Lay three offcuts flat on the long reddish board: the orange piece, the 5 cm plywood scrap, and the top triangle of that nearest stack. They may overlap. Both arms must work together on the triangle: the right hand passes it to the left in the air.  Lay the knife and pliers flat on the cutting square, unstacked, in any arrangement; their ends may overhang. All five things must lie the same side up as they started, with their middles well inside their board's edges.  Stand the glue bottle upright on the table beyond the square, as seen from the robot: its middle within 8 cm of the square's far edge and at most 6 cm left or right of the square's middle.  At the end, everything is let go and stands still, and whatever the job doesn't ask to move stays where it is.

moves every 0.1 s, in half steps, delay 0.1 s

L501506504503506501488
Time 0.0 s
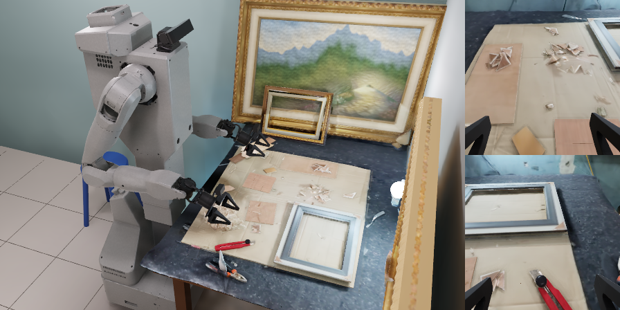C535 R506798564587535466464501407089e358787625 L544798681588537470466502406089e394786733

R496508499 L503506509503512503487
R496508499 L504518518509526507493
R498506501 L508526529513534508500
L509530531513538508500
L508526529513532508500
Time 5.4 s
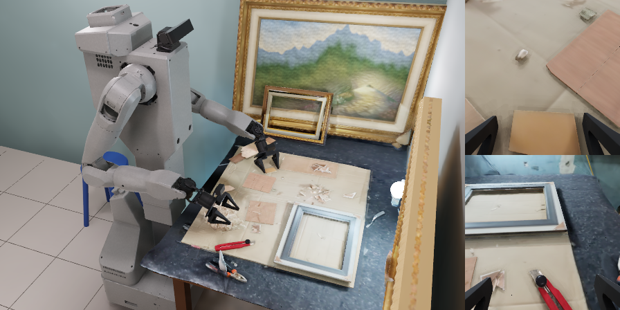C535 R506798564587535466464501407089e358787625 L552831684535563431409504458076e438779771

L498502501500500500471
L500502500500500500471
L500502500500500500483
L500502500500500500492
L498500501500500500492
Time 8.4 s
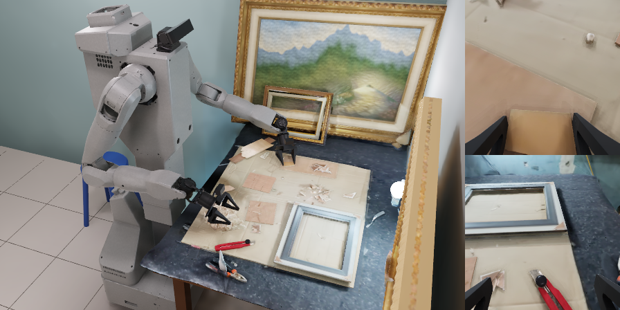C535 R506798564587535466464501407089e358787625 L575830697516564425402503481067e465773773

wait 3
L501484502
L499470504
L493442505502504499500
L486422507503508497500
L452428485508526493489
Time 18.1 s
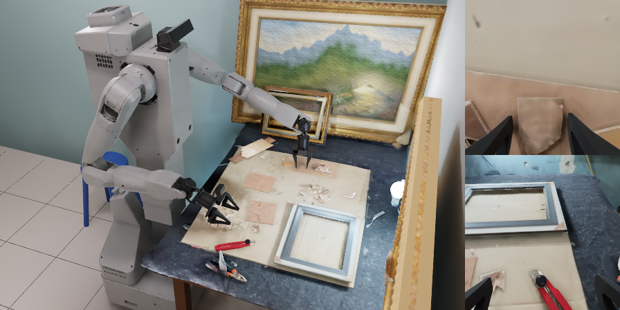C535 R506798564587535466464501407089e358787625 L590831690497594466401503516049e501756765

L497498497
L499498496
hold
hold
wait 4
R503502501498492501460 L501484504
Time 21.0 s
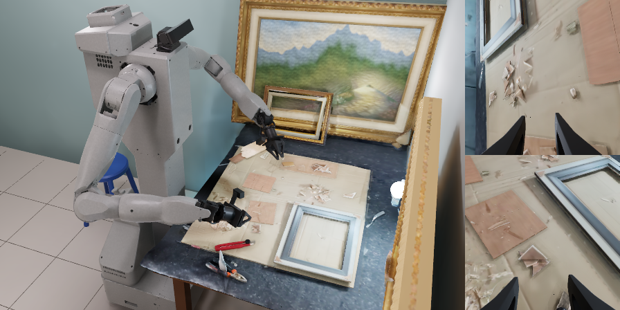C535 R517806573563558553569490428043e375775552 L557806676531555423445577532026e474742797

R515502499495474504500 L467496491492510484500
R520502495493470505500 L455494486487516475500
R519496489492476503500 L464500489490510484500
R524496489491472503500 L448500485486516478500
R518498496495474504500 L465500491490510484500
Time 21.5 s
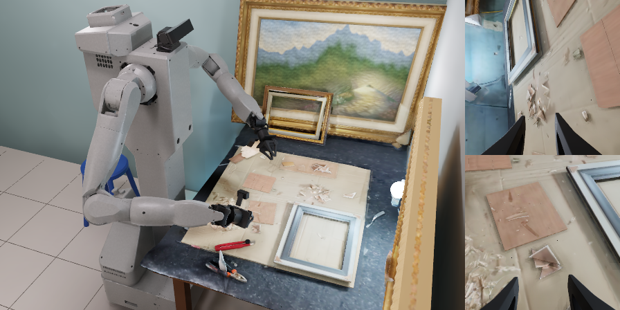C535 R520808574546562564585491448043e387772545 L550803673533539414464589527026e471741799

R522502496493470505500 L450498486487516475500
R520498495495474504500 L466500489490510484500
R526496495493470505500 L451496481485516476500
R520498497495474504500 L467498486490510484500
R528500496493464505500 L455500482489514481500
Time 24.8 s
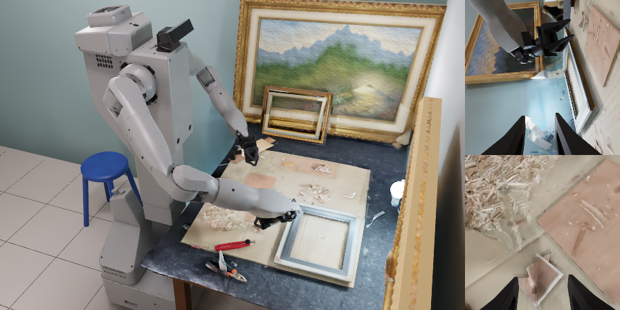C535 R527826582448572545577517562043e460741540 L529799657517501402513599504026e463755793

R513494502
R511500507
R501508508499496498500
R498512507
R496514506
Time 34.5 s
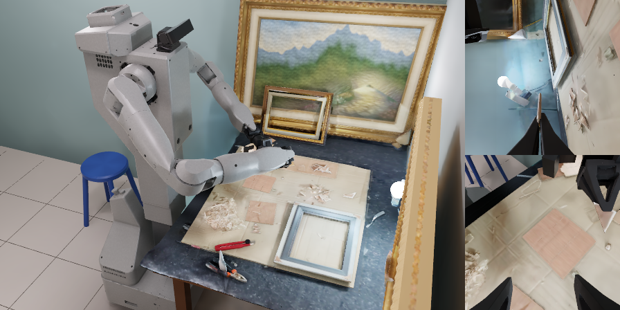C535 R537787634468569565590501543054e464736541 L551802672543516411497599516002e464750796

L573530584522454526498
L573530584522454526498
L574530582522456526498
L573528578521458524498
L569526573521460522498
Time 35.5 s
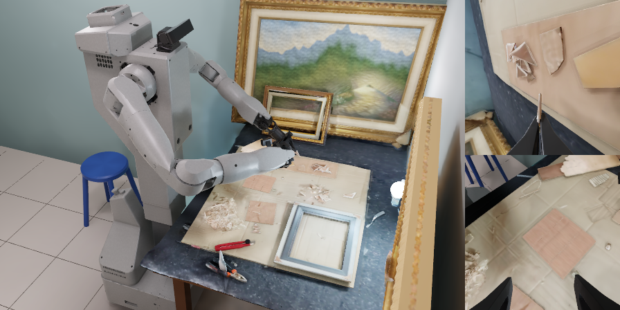C535 R537787634468569565590501543054e464736541 L584819707572560466445580525002e468750794

L500542500
L497528497
L497518499
L497510499500502500522
L498506501501502502522
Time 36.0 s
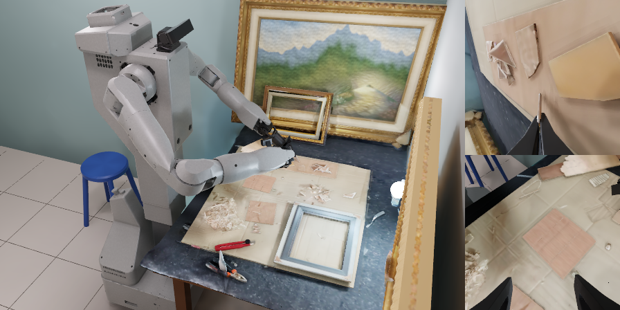C535 R537787634468569565590501543054e464736541 L584825708572561467444579525004e467754792

L498504501501500502518
hold
hold
hold
R493498486504504501509 L489494504
R485496471506506500509 L479486507
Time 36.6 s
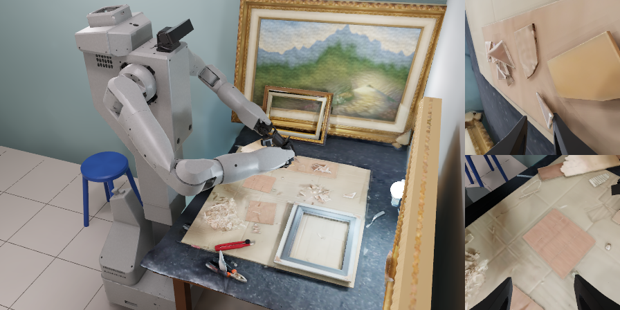C535 R537787634468568566590501543056e463736540 L584826707572561467444579525023e467753792

R470500439511510502505 L465468515
R460496419517512505500 L456458526
R441502394520518508500 L456444526
R430506376522520507500 L461438520
R422502366524522508500e359506432 L469444515
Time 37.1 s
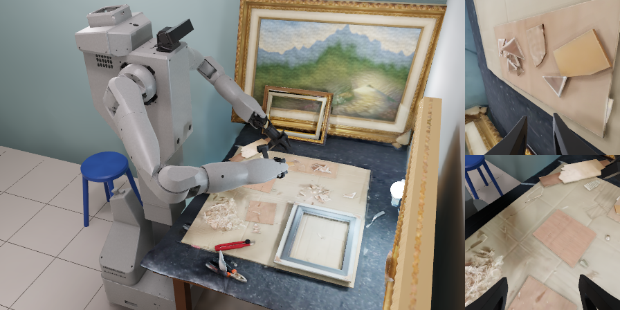C535 R529784616474558578594497533062e446735528 L575814711572561467444579525023e465743800

R420502354526524508500e353502438 L475452513
R418508347524526508500e352494442 L481468511
R414516342522526509500e357484449 L484480508
R413524340519526510500e364478457 L491490505
R418530340514528510500e377474465 L494498502
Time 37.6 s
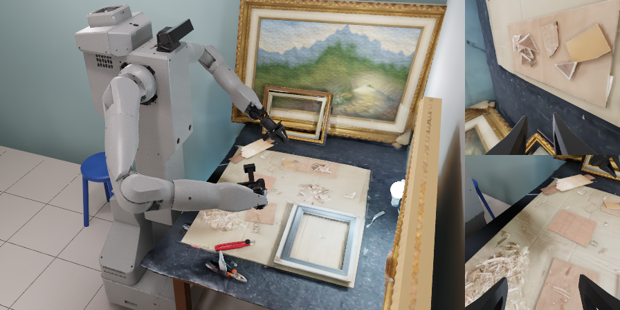C535 R514782587487540591599495516062e420733517 L572805713571562467444579526023e465732806

R424540347509526507500e393472474
R434544351505526507500
R443550365498524507500
R450554373496522506500
R454562378491522505500
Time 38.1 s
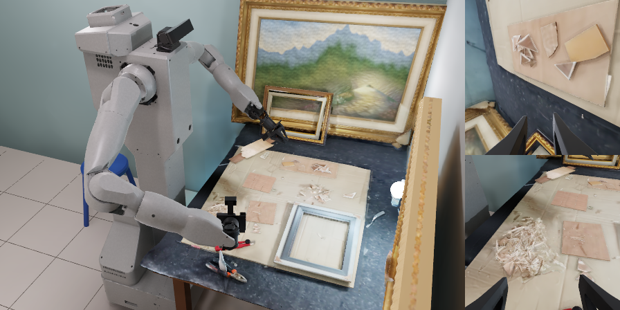C535 R501790555504537593600499497062e400728512 L571805713571562467444579526023e465732806

R458568377487522505500
R462568386485522505500
R465568389485520505500
R469562407487516505500
R473556418487514505500
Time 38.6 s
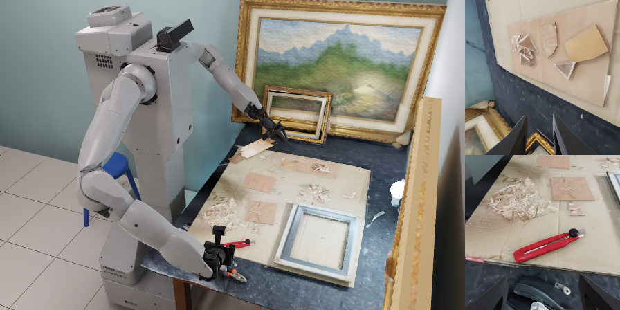C535 R493805524520547586598500478062e394727511 L571806713571562467444579526023e465732806

R480544437491512503500e492516507
R481536447492510503500e494518506
R482534468495508504500
R482532479497504503500
R490520491
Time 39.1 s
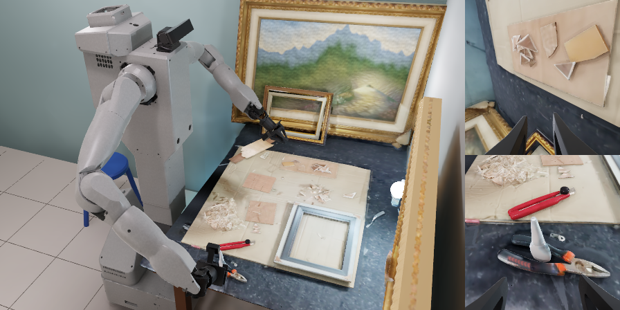C535 R490812512526553581595499470062e393728512 L571805713571562467444579526023e465732806

R496512499
R498506505
R498506505
R497506503
R497506503
R499504504
hold
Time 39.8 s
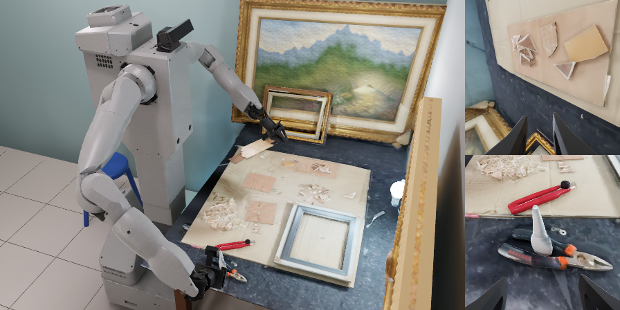C535 R489813511526553581595499470062e393729512 L571805713571562467444579526023e465732806

hold
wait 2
R502508512
R506516523
R510530541
R515538559
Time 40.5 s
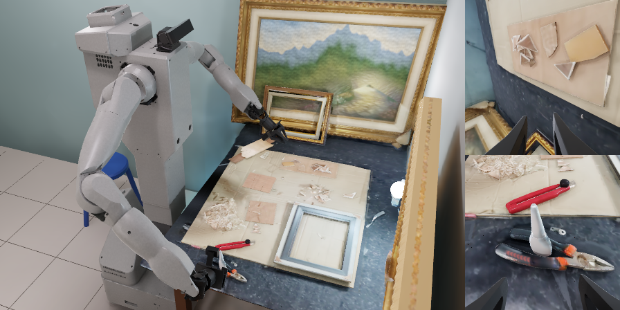C535 R490815513527554580595499469062e394730513 L571805713571562467444579526023e465732806

R515536559
R512530551
R512520538
R510516533
R508512527
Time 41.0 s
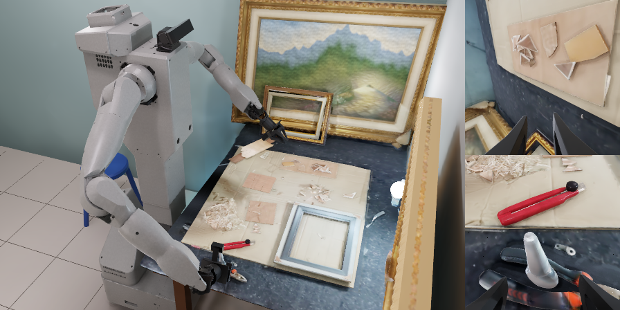C535 R494823526526553581595499470062e395734514 L571805713571562467444579526023e465732806

R506512523
R503506514498500501460
R501502508500500500460
R501500502500500500467
R499500498500500500487
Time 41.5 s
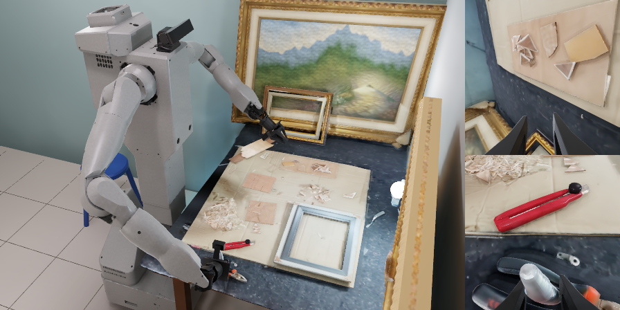C535 R494824528526553580595499470023e395734514 L571805713571562467444579526023e465732806

R499500498501500502493
R500500500500500500493
R500500500500500500493
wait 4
R500484500
R500468500
R503440503
R504416501
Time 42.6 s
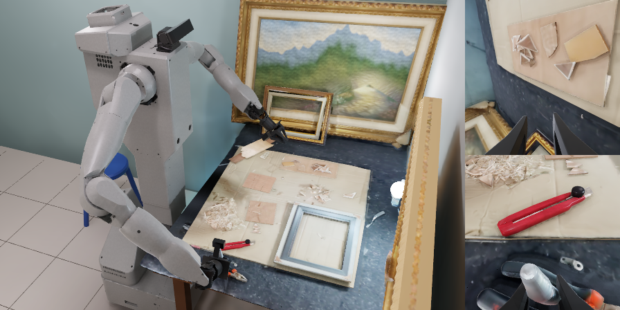C535 R493821531524553581595502470023e394732514 L571805713571562467444579526023e465732806

R537422531499510498490
R570434560499518498490
R586466592499518498490
R591488612501516497490
R592502616502518499490e533552520
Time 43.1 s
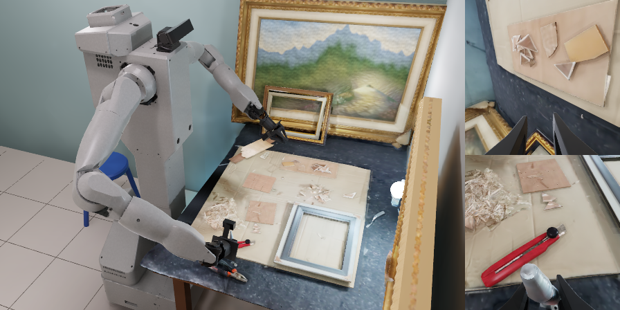C535 R506809541536554576591500458023e392728512 L571805713571562467444579526023e465732806

R592502614502518499490e537558525
R594502613503518497490
R580514618503516501490
R586508616503518501490
R592498616502518499490
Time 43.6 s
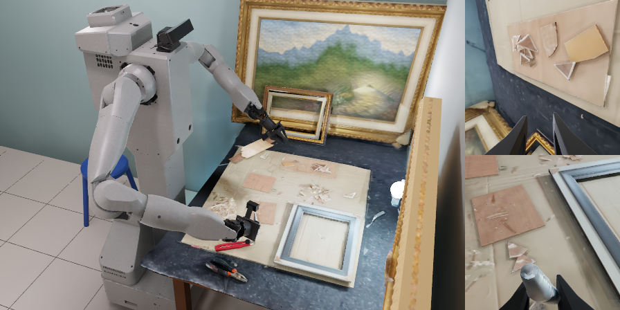C535 R532810568550555567580500440023e404742519 L571805713571562467444579526023e465732806

R592498614502518499490
R592496616502518499490e561574559
R590494608503518497490e561574565
R588496604503518497490
R567518593502514499490
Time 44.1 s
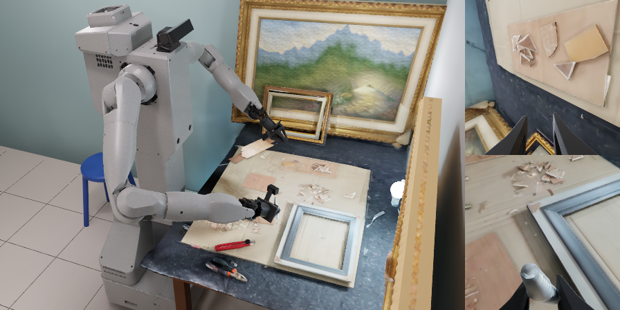C535 R555809592563553557568498427023e417756530 L571805713571562467444579526023e465732806

R552534579503510501490
R534542541500506500490
R516552515
R507544495e502522523
R502536495e498518518
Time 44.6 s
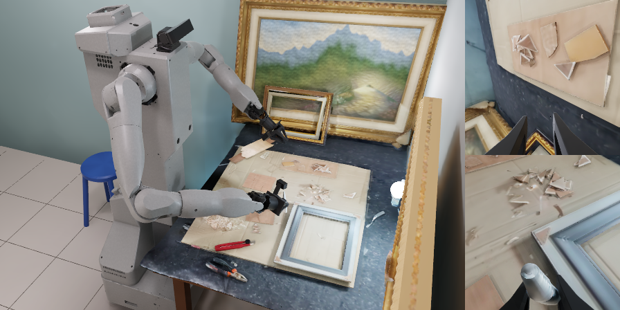C535 R562819603564554555565499424023e426764540 L571805713571562467444579526023e465732806

R499524503
R498516505
R499506504502500499514
R500504500
R499502498500500500505
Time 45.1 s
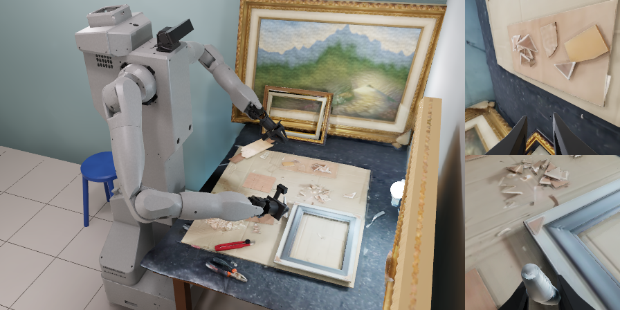C535 R562822603565553555565499424034e426766542 L571805713571562467444579526023e465732806

hold
R500500500500500500527
R500500500500500500531
R500500500500500500519
hold
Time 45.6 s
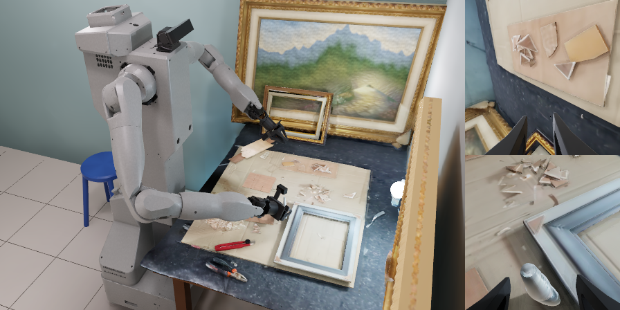C535 R562822602565553555565499424059e425766541 L571805713571562467444579526023e465732806

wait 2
R488494491
R479488482
R456480465
R439472443
R415474422498508505495
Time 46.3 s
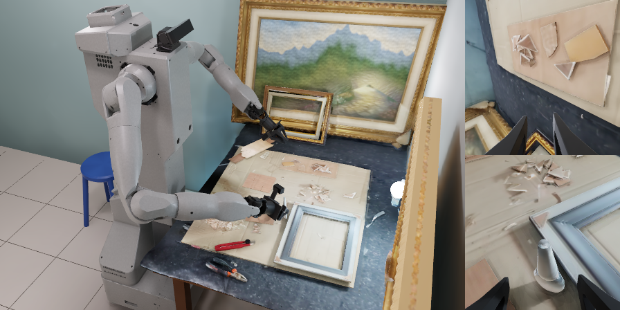C535 R555818599565553555565499424059e419764537 L571805713571562467444579526023e465732806

R401482414496514508495
R424496442496510508500
R417508440495514510500e417472470
R404508434493522511500e403464471
R374510426494526513500e383446463
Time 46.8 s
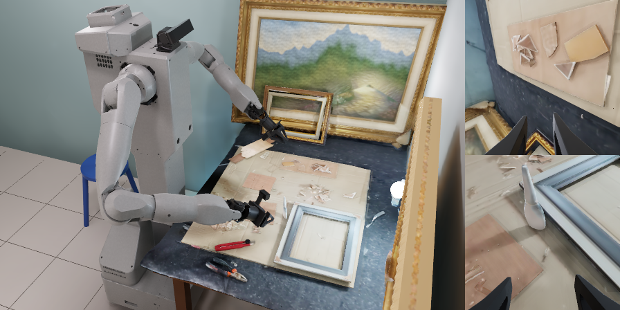C535 R539814583569556546555500417055e399754527 L571805713571562467444579526023e465732806

R358520406492526518500e380424456
R365522408492524518500e394418459
R377518417493524515500e409414465
R398508434494520513500
R413508446493516511500
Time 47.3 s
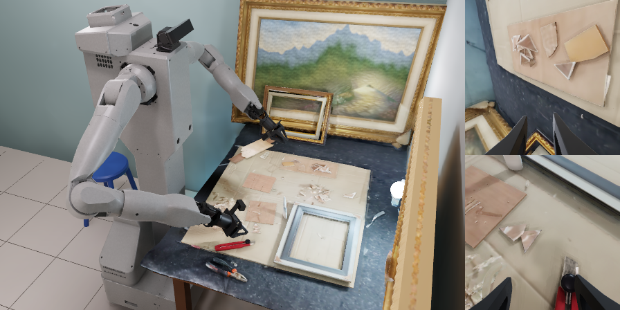C535 R513817565569566529538500408055e379741520 L571805713571562467444579526023e465732806

R433504456494512508500
R446502466498510507500
R461502474498508505500
R470500481497506503500
R484500491
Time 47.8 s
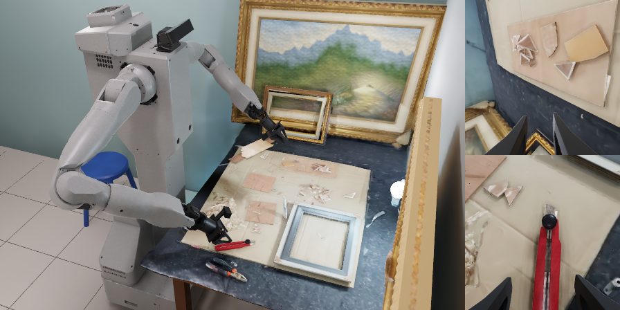C535 R499819556568571520529499404055e371728516 L571805713571562467444579526023e465732806

R495498498
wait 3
R511506500
R520514503500504500500
R538526510502508499500
R549538512502510499500
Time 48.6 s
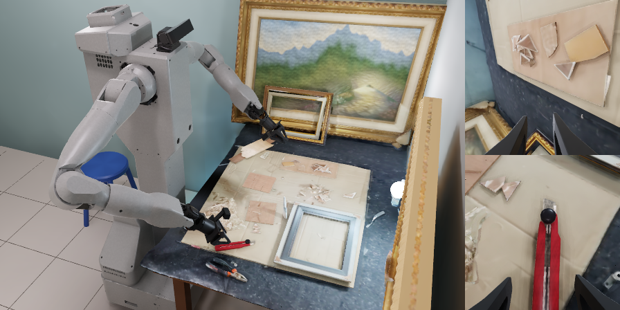C535 R500821556567571518526500403055e372731517 L571805713571562467444579526023e465732806

R551536512499508498500
R545532512499508498500
R528526507
R518524502
R508518497
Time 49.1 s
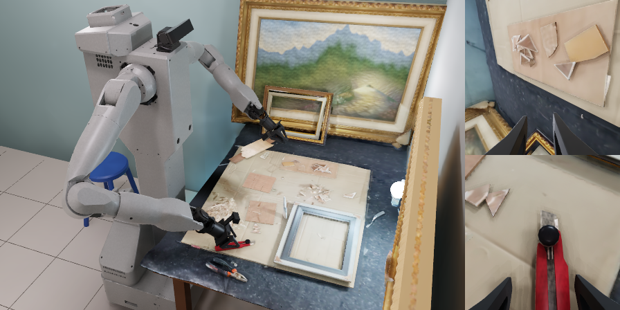C535 R508829559569571515521500402055e376743522 L571805713571562467444579526023e465732806

R505512496
R504504499500500500464
R504502501500500500464
R502502499500500500477
R502500499500500500486
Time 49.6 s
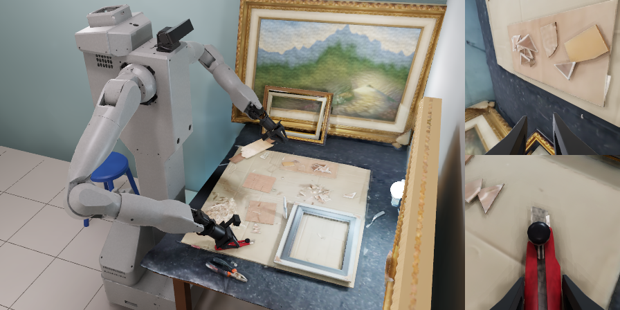C535 R509830558569571515521500402033e377745523 L571805713571562467444579526023e465732806

R502502499500500500487
R502502499500500500487
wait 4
R498486501
R498472501
R502442506500496500490
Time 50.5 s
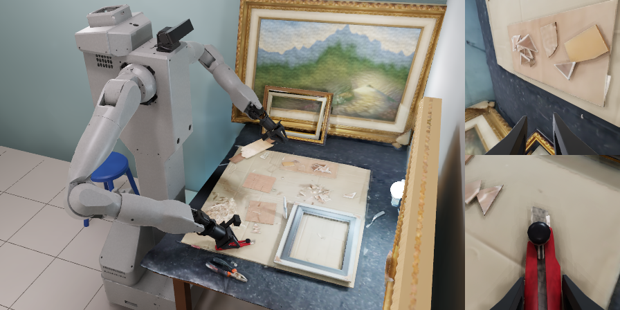C535 R509830558569571515521500402033e377744522 L571805713571562467444579526023e465732806

R505416513500494500490
R527418552499480498490
R545436590499468496490
R557464624501460496490
R557484647505458496490e565578538
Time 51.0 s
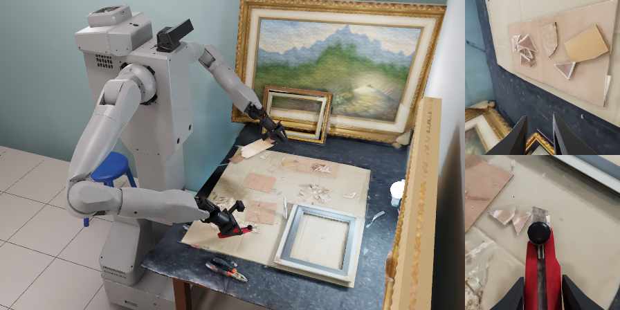C535 R513817571564573526539499408033e382744522 L571805713571562467444579526023e465732806

R559490642503458497490e575580543
R562490639503458497490
R565488623502462495490
R564484613502464493490
R554498593502470495490
